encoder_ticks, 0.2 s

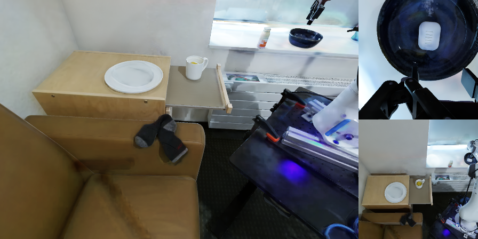R joints -49 43 -17 -82 20 132 -101, 364 -671 189, 12 -12 -99, -44 88 -16, 58. Camera 101 633 468, 47 -51 -72, -69 -72 6
1492,2540,1849,1112,2274,3548,900,58

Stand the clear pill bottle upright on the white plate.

1555,2452,1858,1001,2277,3531,960,69
